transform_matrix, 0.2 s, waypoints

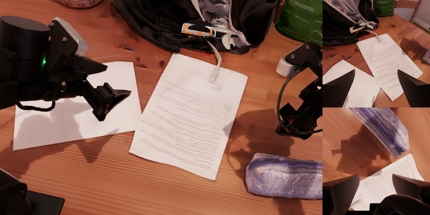R 245 -168 134, -4 25 -97, -77 61 19, 53. L 246 168 169, 57 -56 -60, -64 -76 12, 81. Camera -47 12 625, 49 11 -87, 21 -98 0
right matrix: -0.635 -0.771 -0.041 0.245 -0.753 0.607 0.254 -0.168 -0.171 0.192 -0.966 0.134; gripper: 0.053
left matrix: 0.522 -0.637 0.567 0.246 -0.316 -0.762 -0.565 0.168 0.792 0.116 -0.599 0.169; gripper: 0.081

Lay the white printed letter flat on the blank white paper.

right matrix: -0.779 -0.626 -0.028 0.263 -0.608 0.744 0.277 -0.149 -0.152 0.233 -0.961 0.134; gripper: 0.047
left matrix: 0.658 -0.566 0.496 0.263 -0.306 -0.804 -0.510 0.160 0.688 0.184 -0.702 0.154; gripper: 0.072
